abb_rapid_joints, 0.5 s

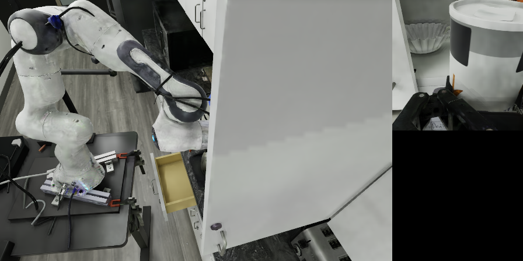R joints 74 18 -90 -129 139 136 48, 689 -98 594, 97 16 -18, 16 -99 -3, 70. Camera 438 -577 1162, 5 66 -75, 100 -8 0
MoveAbsJ [74.5,17.9,-90.2,-129.0,138.5,136.2,48.0], vmax, fine, tool0;
g_MoveTo 69.8;

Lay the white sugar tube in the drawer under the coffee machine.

MoveAbsJ [97.9,18.3,-113.6,-140.1,127.6,138.5,62.0], vmax, fine, tool0;
g_MoveTo 29.6;
